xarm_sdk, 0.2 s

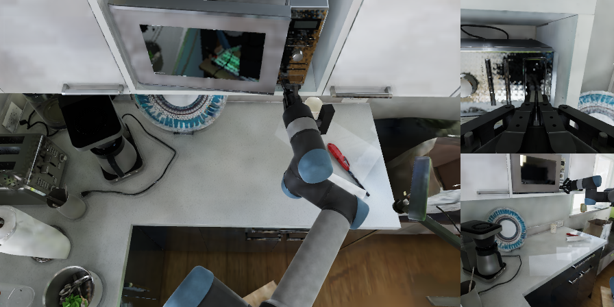R 734 -158 561, 98 14 -14, -14 -2 -99, 1. Camera 176 0 1220, 46 0 -89, 1 -100 0
arm.set_servo_cartesian([734.0, -158.1, 560.6, -98.1, 0.1, -81.8])
arm.set_gripper_position(12)

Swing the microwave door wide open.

arm.set_servo_cartesian([733.1, -144.6, 559.6, -98.0, 0.0, -81.8])
arm.set_gripper_position(0)
